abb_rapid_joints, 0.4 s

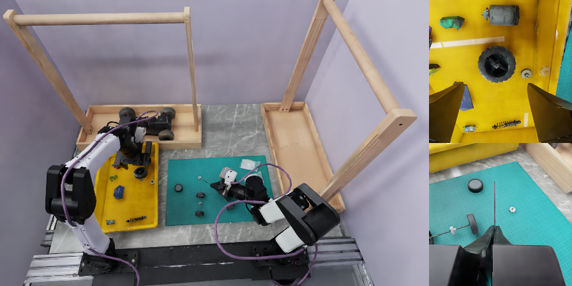R joints 29 87 10 65 -31 -13, 249 -72 85, 48 86 -16, 88 -46 11, 1. L joints -12 104 79 -51 0 -6, 352 240 85, 24 -3 -97, -9 -100 1, 83. Camera -156 -49 972, 57 -3 -82, -5 -100 1
T_ROB_R: MoveAbsJ [28.9,86.8,10.0,65.1,-31.0,-12.7], vmax, fine, tool0;
T_ROB_R: g_MoveTo 1.0;
T_ROB_L: MoveAbsJ [-11.7,104.2,78.8,-51.1,-0.5,-6.0], vmax, fine, tool0;
T_ROB_L: g_MoveTo 82.8;

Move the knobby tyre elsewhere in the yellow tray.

T_ROB_R: g_MoveTo 0.0;
T_ROB_L: MoveAbsJ [-11.7,105.1,74.5,-45.6,0.0,-6.1], vmax, fine, tool0;
T_ROB_L: g_MoveTo 77.3;
